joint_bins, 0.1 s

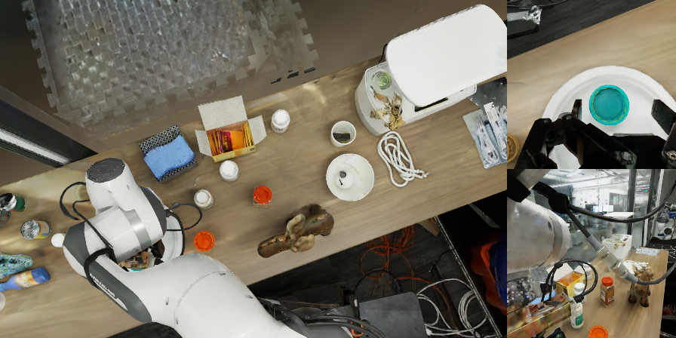R joints 27 38 11 -96 18 112 43, 415 429 66, -50 14 -85, 26 97 0, 81. Camera 421 141 1138, 15 -3 -99, -17 -99 0

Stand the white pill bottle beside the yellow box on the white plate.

124 121 125 125 129 125 129 255
